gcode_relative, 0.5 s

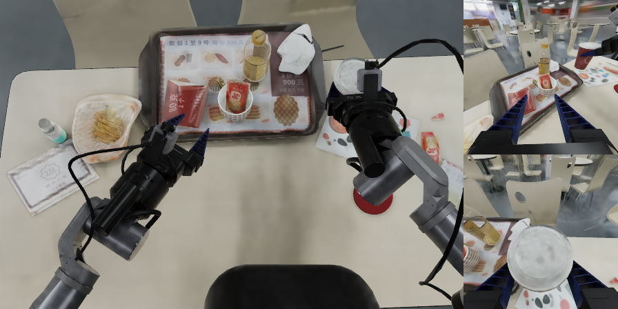R 550 -239 132, 85 7 -53, 8 -100 1, 77. L 451 101 155, 80 -50 -31, -53 -85 0, 60. Camera 138 24 1134, 25 0 -97, -1 -100 0

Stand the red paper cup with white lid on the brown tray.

T1 G91 G1 X-7.3 Y111.4 Z-15.5 A0.0 B0.0 C10.5 S74.7
T2 G91 G1 X0.0 Y0.0 Z0.0 A0.0 B0.0 C0.0 S60.1
